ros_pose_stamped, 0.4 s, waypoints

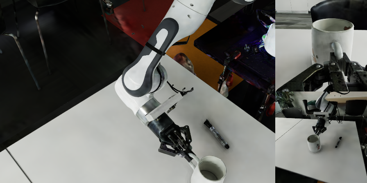R 639 79 80, 0 97 -26, 100 0 -1, 14. Camera 1177 410 1078, -45 -49 -75, -73 68 0
pose: {position: {x: 0.6389, y: 0.0786, z: 0.0797}, orientation: {x: -0.564, y: -0.560, z: -0.428, w: 0.431}}
gripper: {position: 0.0138}

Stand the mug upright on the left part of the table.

pose: {position: {x: 0.6375, y: 0.0787, z: 0.0741}, orientation: {x: -0.558, y: -0.562, z: -0.431, w: 0.433}}
gripper: {position: 0.0000}
